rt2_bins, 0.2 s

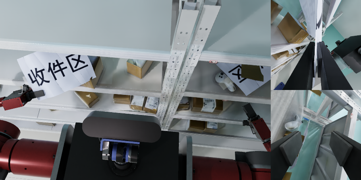R 345 -503 102, 85 50 14, -32 28 90, 50. L 316 427 121, 30 -95 10, -66 -13 74, 2. Camera -93 -42 1127, 42 4 -91, 10 -100 0

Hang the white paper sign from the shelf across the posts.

0 126 130 126 120 120 135 91 122 136 130 137 118 124 255
